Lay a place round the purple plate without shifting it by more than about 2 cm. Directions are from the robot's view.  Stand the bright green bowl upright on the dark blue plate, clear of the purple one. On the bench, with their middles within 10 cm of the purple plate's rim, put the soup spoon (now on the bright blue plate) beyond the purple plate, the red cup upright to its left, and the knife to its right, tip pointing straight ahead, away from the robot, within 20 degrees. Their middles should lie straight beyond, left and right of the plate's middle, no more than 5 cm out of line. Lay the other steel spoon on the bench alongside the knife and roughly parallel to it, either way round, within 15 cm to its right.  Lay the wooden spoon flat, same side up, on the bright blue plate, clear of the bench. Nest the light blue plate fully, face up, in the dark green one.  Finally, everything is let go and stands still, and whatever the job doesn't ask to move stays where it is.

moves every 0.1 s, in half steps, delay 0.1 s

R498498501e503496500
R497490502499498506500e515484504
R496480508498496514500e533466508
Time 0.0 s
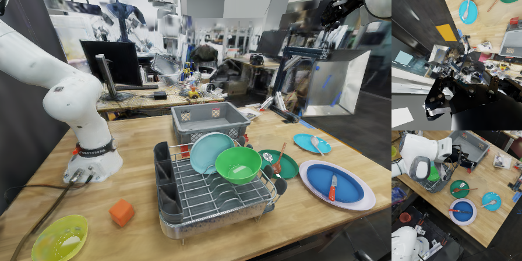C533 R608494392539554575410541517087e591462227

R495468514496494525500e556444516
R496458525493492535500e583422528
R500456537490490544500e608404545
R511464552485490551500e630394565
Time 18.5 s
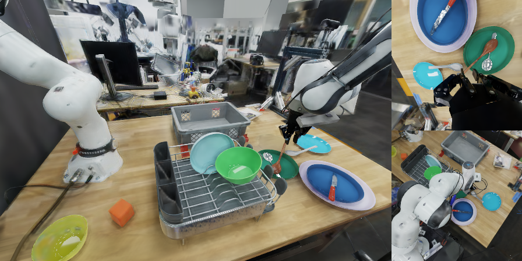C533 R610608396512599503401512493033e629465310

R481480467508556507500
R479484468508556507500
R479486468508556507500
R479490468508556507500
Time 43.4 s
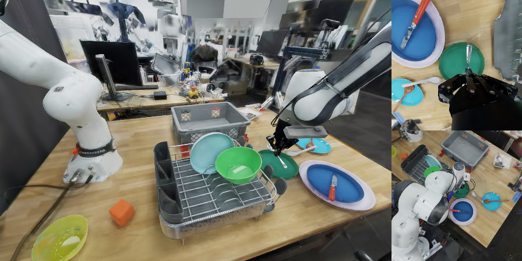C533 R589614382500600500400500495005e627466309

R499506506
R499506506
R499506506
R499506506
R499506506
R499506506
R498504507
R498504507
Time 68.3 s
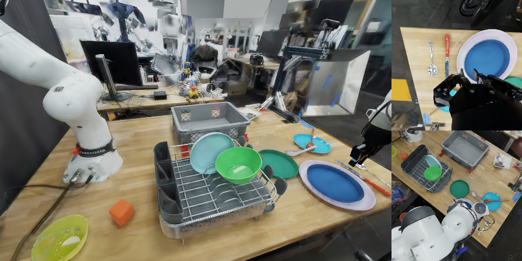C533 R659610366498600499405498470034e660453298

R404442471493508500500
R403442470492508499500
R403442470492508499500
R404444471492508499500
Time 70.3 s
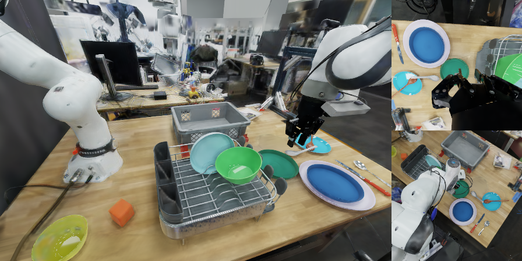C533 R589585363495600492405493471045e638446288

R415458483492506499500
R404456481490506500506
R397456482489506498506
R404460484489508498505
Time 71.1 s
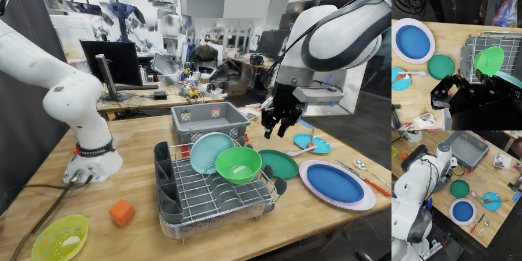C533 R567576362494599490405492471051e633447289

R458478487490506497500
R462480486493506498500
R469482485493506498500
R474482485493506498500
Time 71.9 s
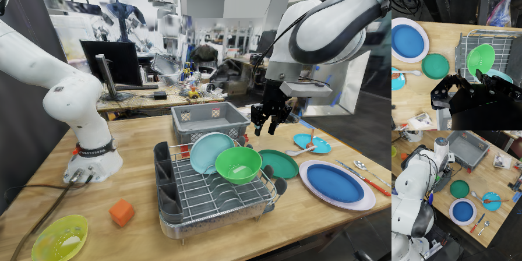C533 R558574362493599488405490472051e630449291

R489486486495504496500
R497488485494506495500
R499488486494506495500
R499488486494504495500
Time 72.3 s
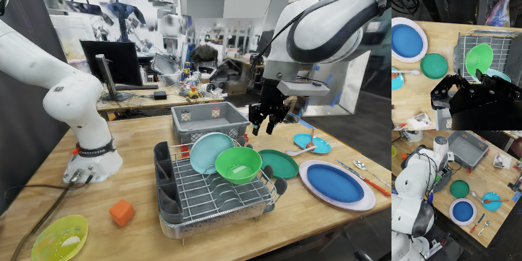C533 R556573362493599488405490472051e630450292

R498488487496504495500
R497488490498504497500
R500492493
R504494495
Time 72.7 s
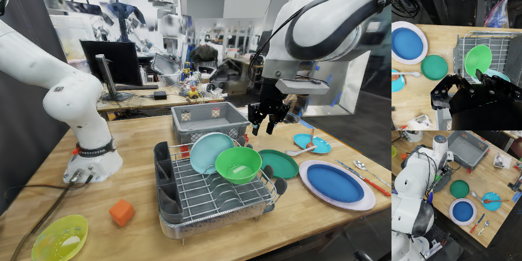C533 R555572361494599486404491474051e630450292

R506496498
R506498501
R506498501
R504498499
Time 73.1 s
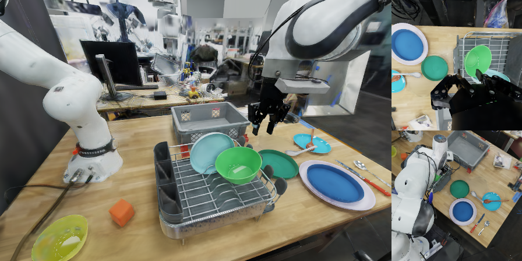C533 R556572360495599486404491474051e630450292

hold
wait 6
R502502496
hold
hold
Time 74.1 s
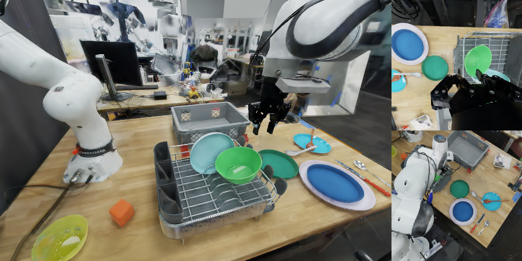C533 R556572361495599486404491474051e630449292

hold
hold
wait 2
R496522498500500500492
R494546495500500500492
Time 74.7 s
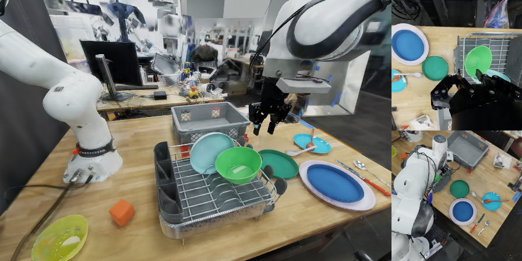C533 R556572360495599486404492474051e630449291

R491568492500500500494
R485584493
R481594494
R480596497
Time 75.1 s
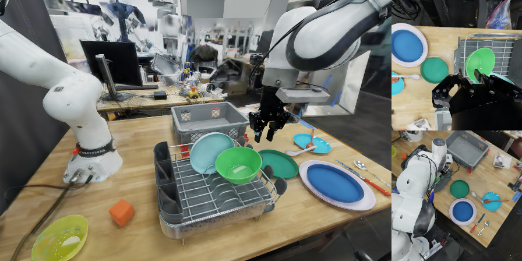C533 R557577358496599485404492473043e630450293

R483588500
R484578502
R486562505
R488548507
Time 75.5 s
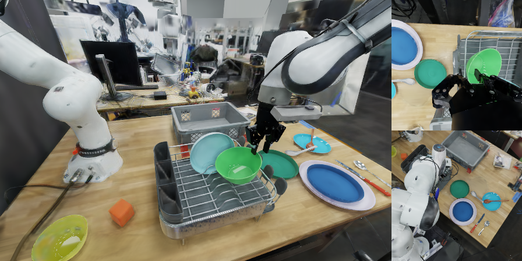C533 R556589356496599485404492473044e628455298

R489536508
R490530510
R490524510
R490520510
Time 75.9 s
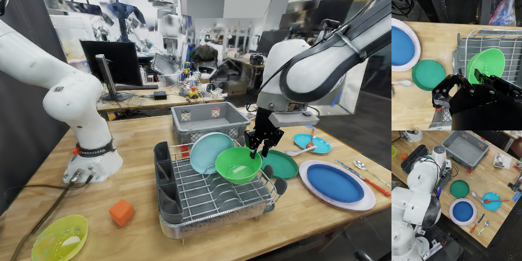C533 R555593355496599485404492473044e627456300

R490520510503502500460
R490518510503502500460
R492516509503502500460
R493512508500502500468
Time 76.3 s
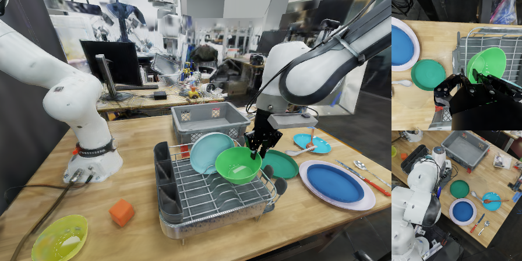C533 R555594356496599486404492473028e626457301

R495506506500502500476
R495500506500500500485
R498498507500500500494
R499498506
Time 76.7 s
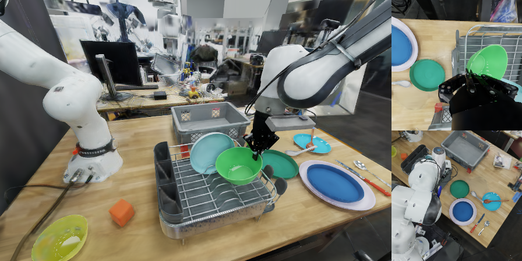C533 R554596356495599486404492474004e626458301

hold
hold
hold
hold
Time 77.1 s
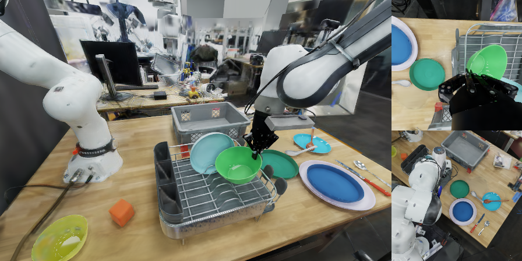C533 R554596357495599486404492474004e626458302

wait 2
R504476495
R504454492
R509426486
R515402479
R523380471
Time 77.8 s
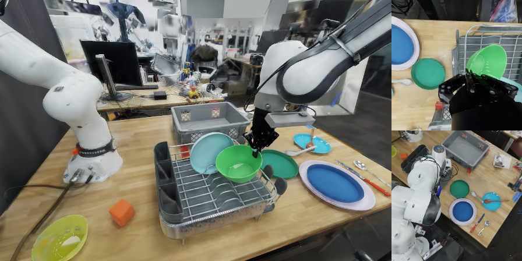C533 R554592357496599486404493474004e626457300

R531368462
R533400463
R531436465
R525472467
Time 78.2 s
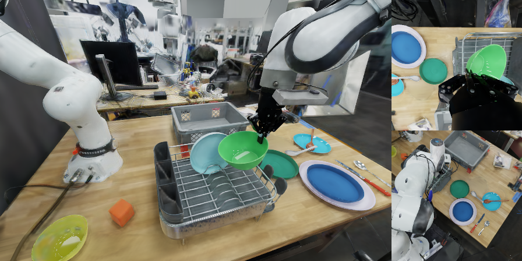C533 R555578357496599487403493476004e629450292

R519492469
R514498472497496502496
R512496476498496504496
R509492481
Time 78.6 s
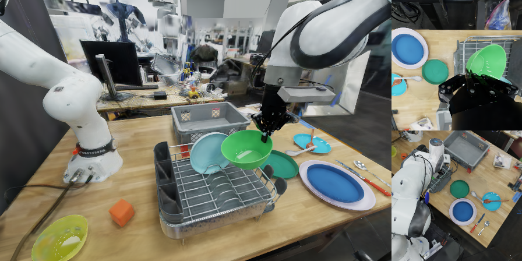C533 R557575354497599486403493475004e630448289

R506490488
R502492496
R500496500
R497500502
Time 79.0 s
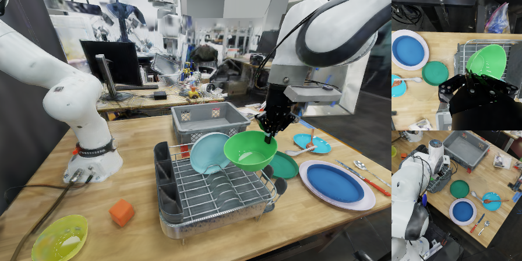C533 R558574352496599486404492474004e630447287

R495504504
R495504504
R496504505
R497504502
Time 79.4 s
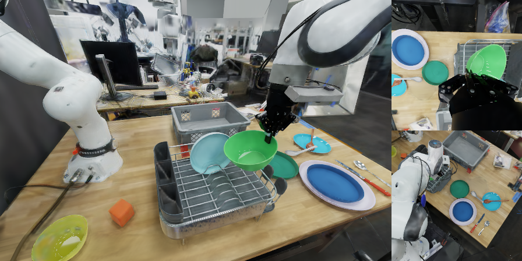C533 R558574352496599487404492474004e631446286

R497504502
R497504502
R497504502
R497504502
R497502502
R497502502
R498500504
R498500504
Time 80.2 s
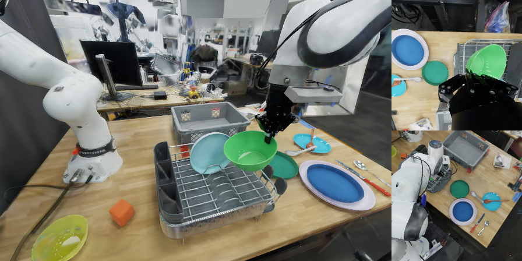C533 R558574352495599487404492474004e630446286

R498498504
R498498504
R528500507500500503496
R558504507499500506496
R586506509500502507496
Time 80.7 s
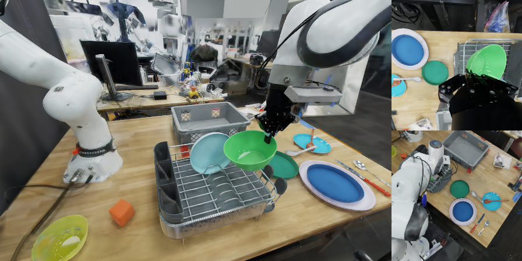C533 R559574353494599486404491474004e631446286

R576504501
R584502495502500503496
R587500490504500505496
R600500491504500505496
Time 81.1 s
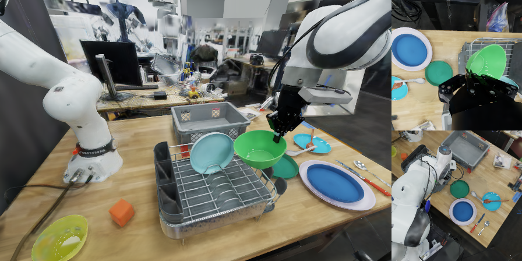C533 R568576356490598485404486475004e634446286

R584498490
R589500489504500502496
R590502491505500504496
R600504491505500506496
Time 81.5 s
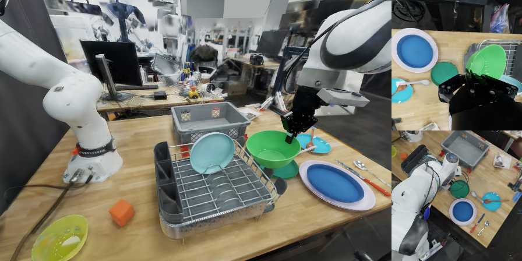C533 R578577357487598485404484476004e637444284

R582502489
R584504490
R584508490504500502496
R596512491504500505496
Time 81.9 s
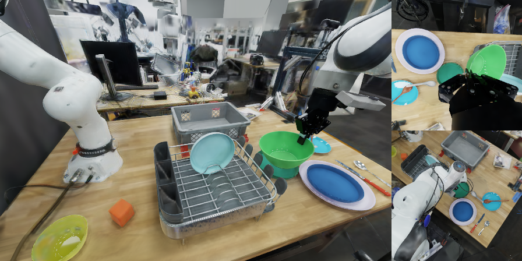C533 R591579358483597485405480476004e640443282

R604516493505500506496
R610520494505500506496
R607520493504500505496
R574512490
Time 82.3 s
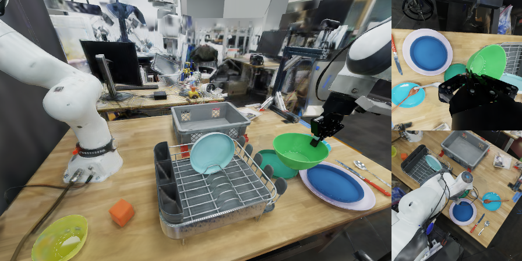C533 R603582359479597486406476477004e642443282

R570514490502500503496
R571520492504500505496
R582528494502500506496
R567524493
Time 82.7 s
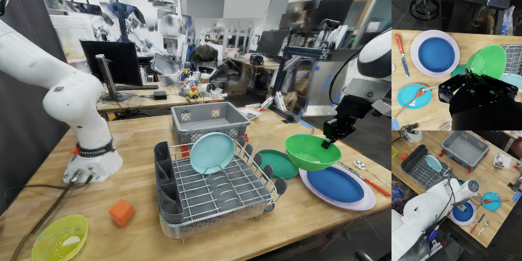C533 R616585360476596487406473477004e645443282

R570530493501500504496
R569534496502500506496
R579538499500502507496
R589544499500502507496
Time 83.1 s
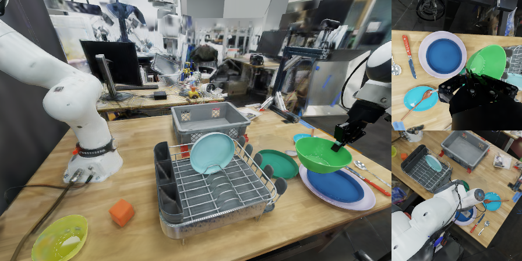C533 R627589360473595487407471477004e649444285

R590548501500502507496
R588550505502500509496
R558536507500500507496
R554538510500500507496
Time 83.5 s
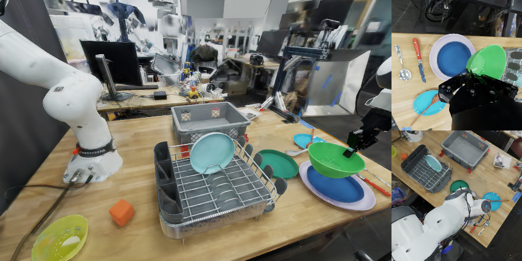C533 R640596360470594487408468479004e655446289

R556542511500500507496
R564548512500500507496
R562560509502500506496
R552564509
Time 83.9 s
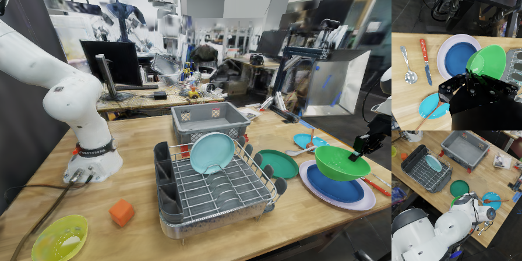C533 R649601361467593488409465479004e660450294

R538562507501500504496
R519544506
R509536506
R505532506
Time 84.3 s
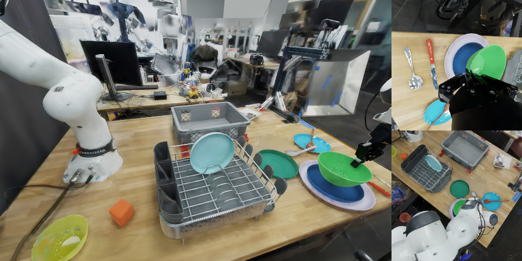C533 R655610362465593488409463479004e665455299

R505528504
R504526502
R506526501
R506524501
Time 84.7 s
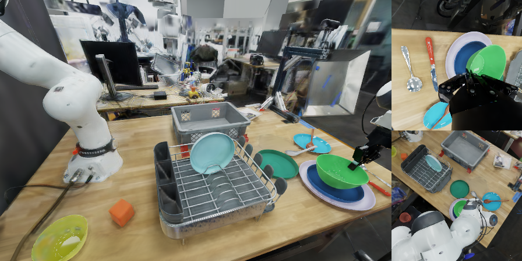C533 R655614362464593488410463479004e667458302

R506522501
R506522498
R506516498
R506512498
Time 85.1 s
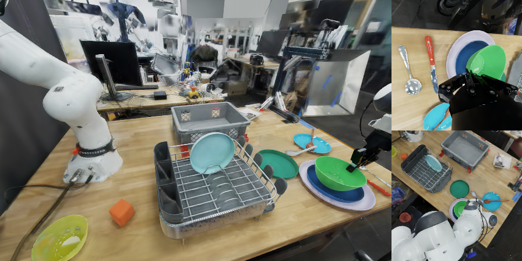C533 R655617362464593488410462479004e668460304

R504506499
R504502499
R504500499
R504500499
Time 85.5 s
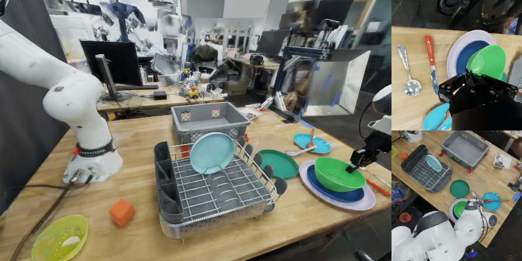C533 R655618362464593488410462479004e668461304

R503500498
hold
hold
hold
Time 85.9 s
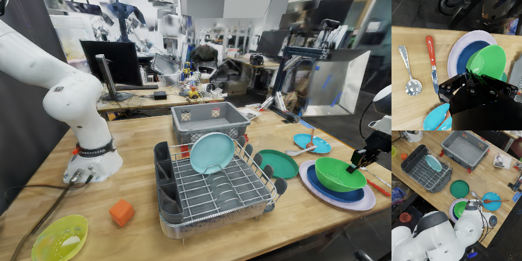C533 R656618362464593488410462479004e668461304

hold
R499500498500500500526
R499500498500500500526
R499500498500500500525
R499500498500500500516
